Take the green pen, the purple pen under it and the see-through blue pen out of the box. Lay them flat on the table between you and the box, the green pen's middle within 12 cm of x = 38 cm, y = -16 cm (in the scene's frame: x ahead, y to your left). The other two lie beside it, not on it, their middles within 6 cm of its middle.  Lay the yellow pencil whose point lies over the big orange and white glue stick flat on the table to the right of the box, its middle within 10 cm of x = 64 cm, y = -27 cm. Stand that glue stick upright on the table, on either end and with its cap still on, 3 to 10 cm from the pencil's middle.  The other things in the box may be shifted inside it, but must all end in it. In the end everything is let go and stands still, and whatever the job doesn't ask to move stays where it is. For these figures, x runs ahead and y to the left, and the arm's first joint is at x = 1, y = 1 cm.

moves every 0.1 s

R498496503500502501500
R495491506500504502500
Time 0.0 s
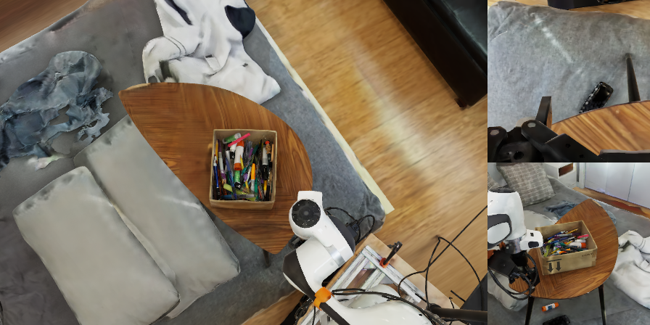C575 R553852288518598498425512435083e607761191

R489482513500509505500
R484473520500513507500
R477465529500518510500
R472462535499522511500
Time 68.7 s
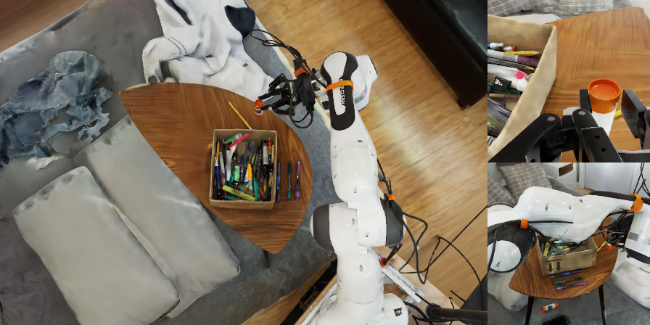C575 R516841387411542485482496598026e569775284

R501518507494505503490
R501517507495504502490
R500516507497503501490
R500516507497503501490
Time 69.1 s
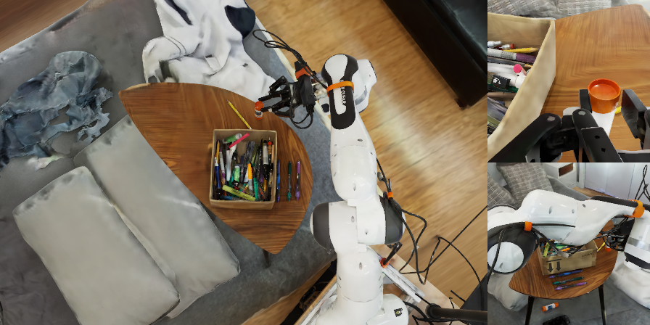C575 R516845387409540486484499599026e569777285

R500514507498503501490
R501515507498503501490
R501515507498503501490
R501515506
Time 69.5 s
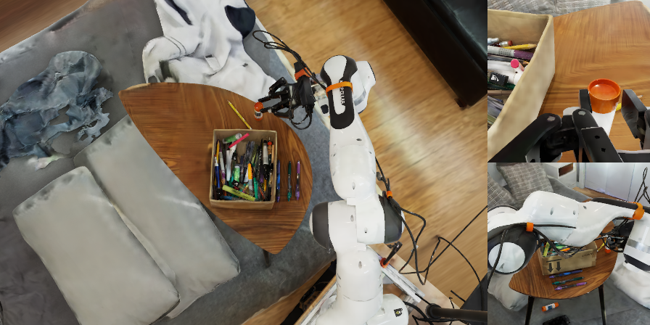C575 R516847387409540486485500599026e569777285

R501515506
R501513506
R501511506
R501509507
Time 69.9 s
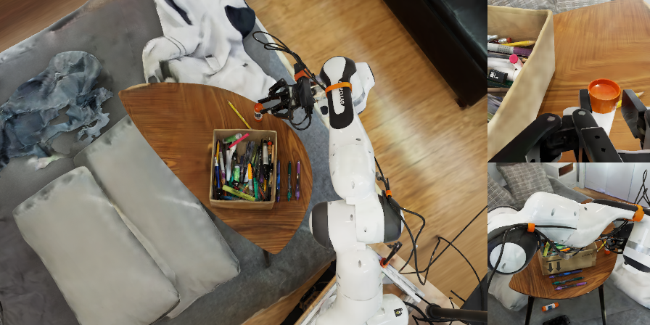C575 R515848387409540486485500599026e569778286

R501508507
R501507507
R501507506
R501507505
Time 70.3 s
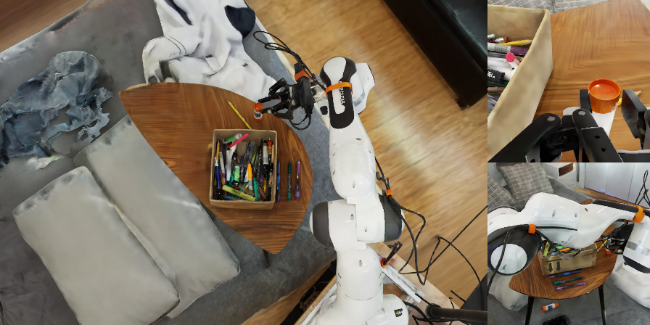C575 R516849388409539487486500599026e569778286

R501505504
R500503503
hold
hold
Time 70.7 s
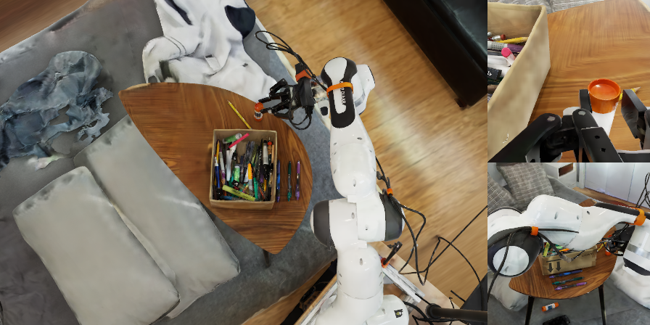C575 R516850389409538488487501599026e570779287

hold
hold
hold
hold
hold
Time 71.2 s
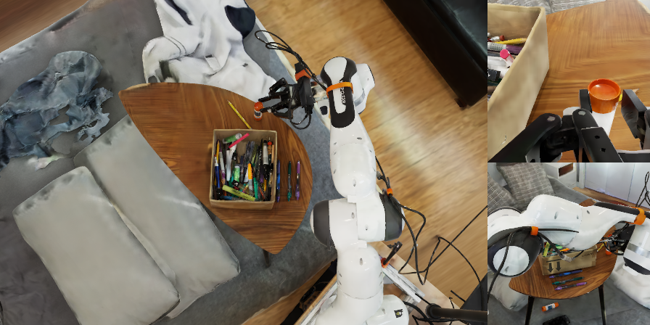C575 R516850389409539488487500599026e570779287

hold
hold
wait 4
R501500499500499500524
R501500499500499500524
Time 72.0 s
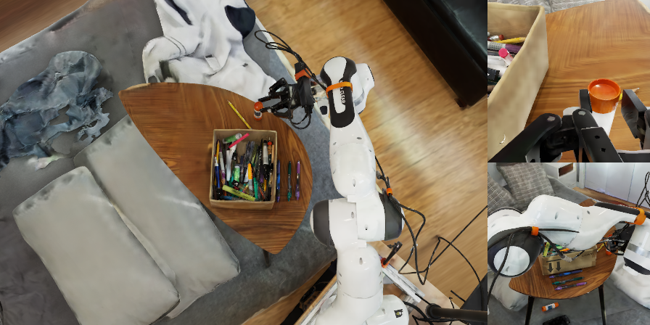C575 R516850389409539488487500599030e569779287

R501500499500499500524
R501500498500499500516
R501500498500499500508
R501500498
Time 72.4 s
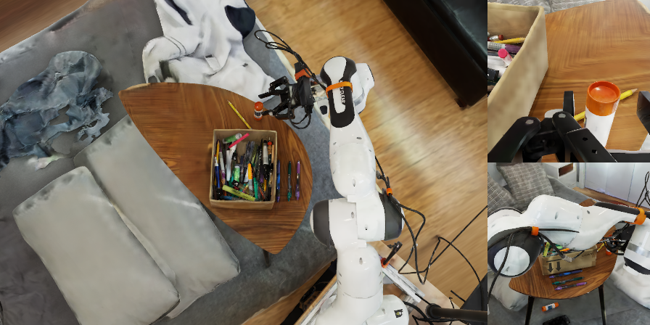C575 R515850389409539488487500599050e569779287

R501500498
R501500498
R501500498
R501500498
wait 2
R509495501
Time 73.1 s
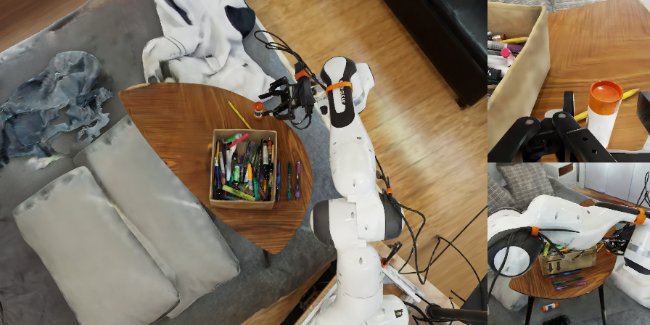C575 R516850389409539487486500599050e570779287

R517491502
R523485504500500500533
R526481504500501500533
R525472504500501500530
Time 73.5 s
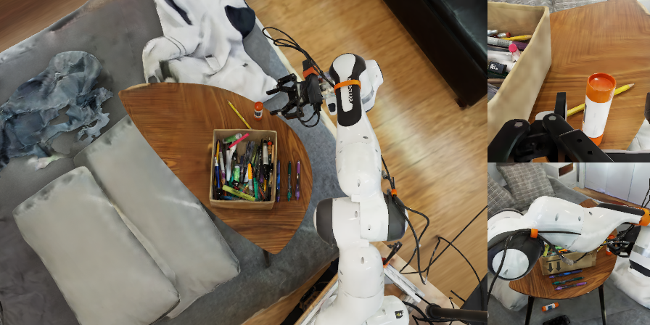C575 R522847390409539487485499599065e572779287

R523463503499501500522
R519459502498501500514
R516457501498501499506
R510469500
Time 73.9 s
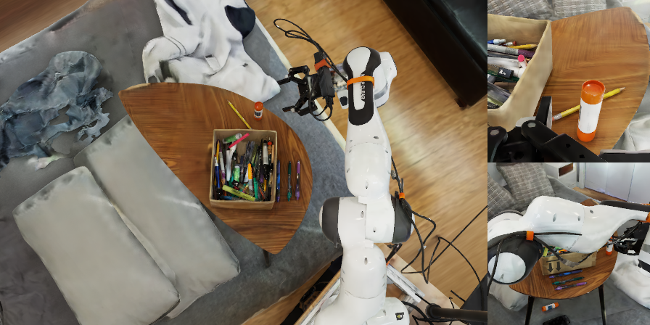C575 R529837391409539487485499599083e575778287

R504480499
R500490498
R498495498
R498496498
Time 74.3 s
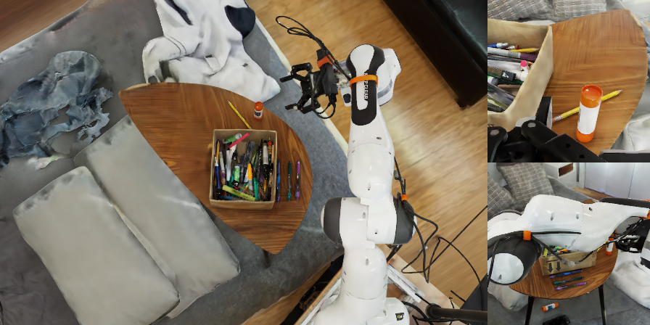C575 R530834391409540487485499599083e576777286

R498496498
R498496498
R498496498
R498497498
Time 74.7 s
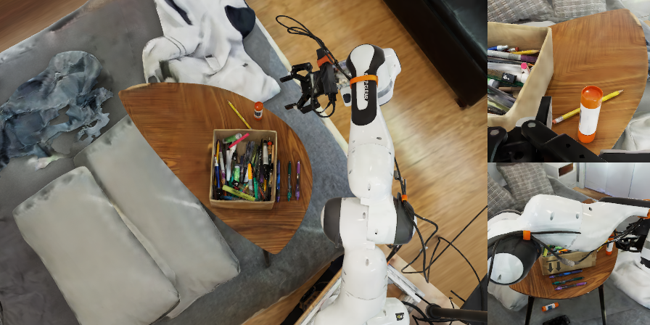C575 R530834391409539487486500599083e576777286

R498498498
R499499498
R499501499
hold
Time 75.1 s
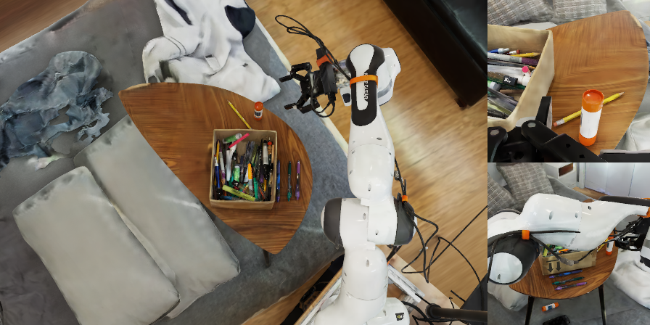C575 R529833391409539486486501599083e576777286

hold
hold
hold
hold
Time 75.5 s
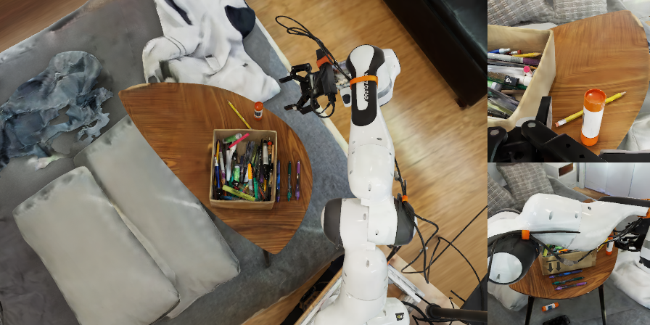C575 R529833391409539486486501599083e576776286

hold
hold
R500501502
hold
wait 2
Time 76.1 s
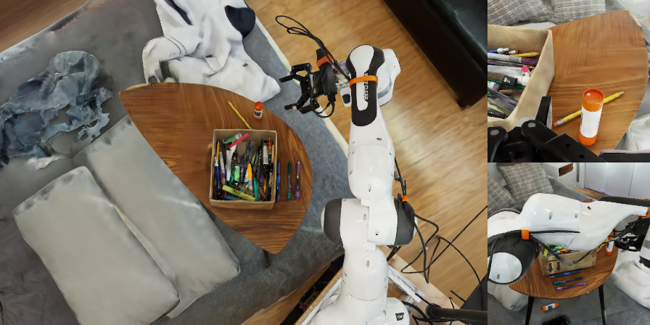C575 R529833391409539487486501599083e576776286

hold
hold
hold
hold
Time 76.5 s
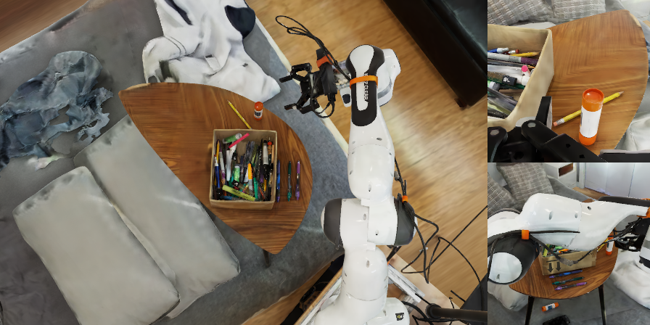C575 R529833391409539487486501599083e576776286

hold
hold
hold
hold
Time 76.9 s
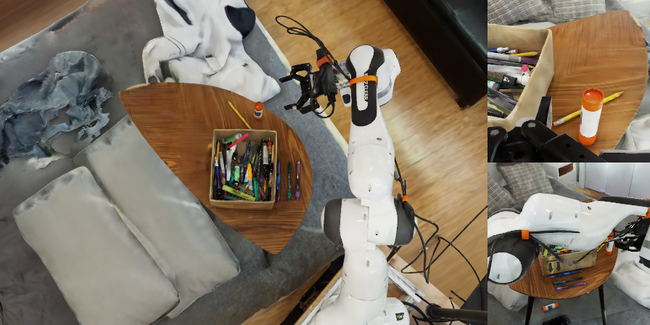C575 R529833391409539487486500599083e576776286

hold
hold
hold
hold
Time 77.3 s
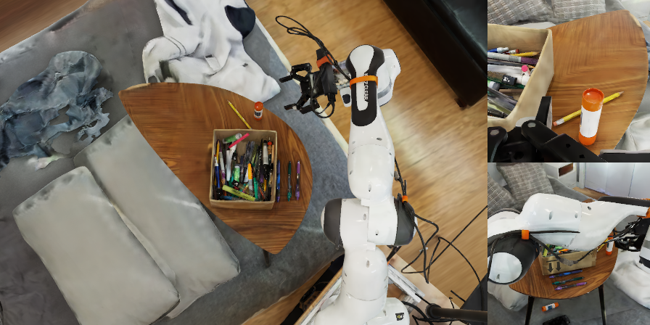C575 R529833391409539487486500599083e576776286

done
